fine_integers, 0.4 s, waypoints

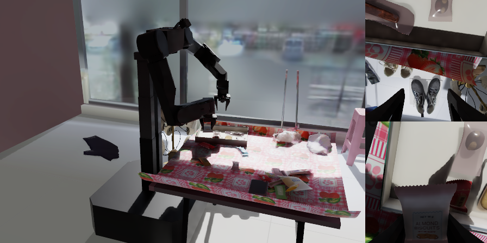R 312 122 81, -2 10 -99, 92 38 2, 45. L 348 340 144, 0 0 -100, -97 -24 0, 52. Base. Camera 745 -1612 778, -30 89 -34, 95 32 0
31159,12199,8093,-17046,-25488,-1096,4517,34785,33962,14392,-24709,19332,-27,5168,0,0,0

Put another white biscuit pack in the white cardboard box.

29545,15047,6080,-18945,-24075,-1229,4027,34797,33944,14408,-24712,19328,-55,5216,-2,0,-1
